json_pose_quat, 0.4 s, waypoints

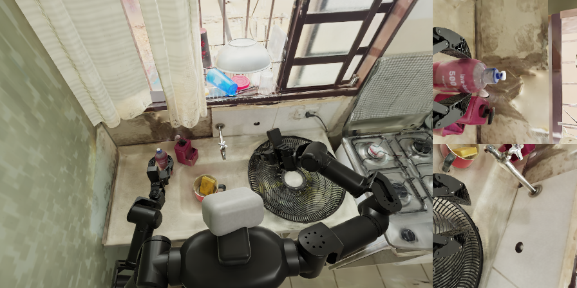R 519 -195 192, 64 28 -71, 41 -91 0, 41. L 549 292 156, 98 1 -19, 1 -100 1, 61. Camera -116 37 1213, 56 -2 -83, -7 -100 -2
{"right": {"position": [0.519, -0.195, 0.192], "rotation": [0.078, -0.905, -0.192, -0.370], "gripper": 0.041}, "left": {"position": [0.549, 0.292, 0.156], "rotation": [0.001, -0.773, -0.006, -0.635], "gripper": 0.061}}

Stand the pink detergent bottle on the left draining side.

{"right": {"position": [0.519, -0.196, 0.192], "rotation": [0.078, -0.905, -0.192, -0.371], "gripper": 0.042}, "left": {"position": [0.542, 0.294, 0.186], "rotation": [0.004, -0.767, -0.006, -0.642], "gripper": 0.041}}
